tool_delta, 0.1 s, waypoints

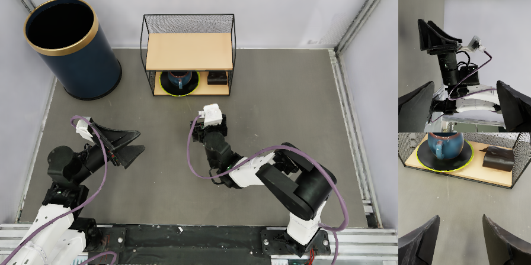R 8 809 407, -22 17 96, 97 -3 22, 59. L -180 687 281, 70 8 71, 5 -100 6, 87. Camera 906, -1 91 40, 100 1 0

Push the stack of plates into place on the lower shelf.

R502500499499501502501 L499499500500500500501
